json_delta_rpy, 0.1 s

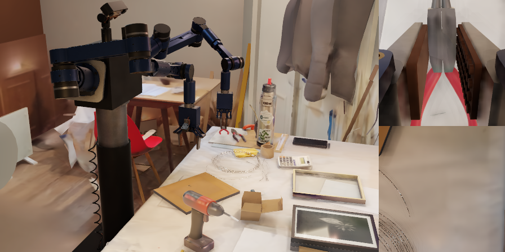R 341 -44 122, 0 0 -100, -100 9 0, 74. L 358 433 56, -1 -1 -100, 96 28 -1, 15. Camera 935 -1677 852, -32 88 -34, 94 34 0

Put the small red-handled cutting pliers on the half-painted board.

{"right": {"grip": 1.00}, "left": {"position": {"x": -1.0, "y": 7.7, "z": 0.8}, "rotation": {"roll": -0.1, "pitch": 0.0, "yaw": -1.0}, "grip": 0.00}}
